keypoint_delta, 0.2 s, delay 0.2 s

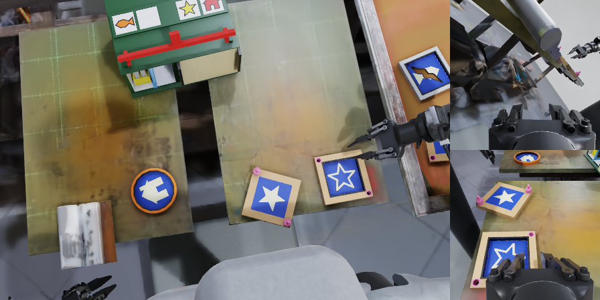R 307 1096 266, -70 71 -13, -18 0 98, 29. L -289 1222 -42, 84 20 51, 45 -77 -44, 46. Camera 1153, 0 97 24, 100 0 0

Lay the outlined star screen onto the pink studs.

R500500501501500495499500504 L510489488475494544479496521
